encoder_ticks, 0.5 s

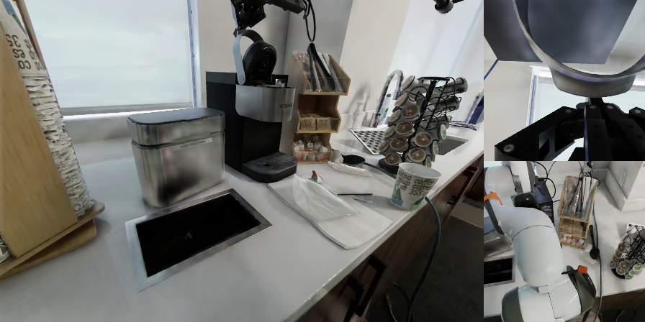R joints 2 34 6 -55 -4 134 -1, 877 88 440, 70 9 -71, -13 99 0, 0. Camera 270 487 329, 74 -53 -42, -57 -82 4
2072,2435,2119,1426,2001,3570,2040,0

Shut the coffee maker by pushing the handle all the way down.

2059,2328,2119,1273,2011,3576,2042,0
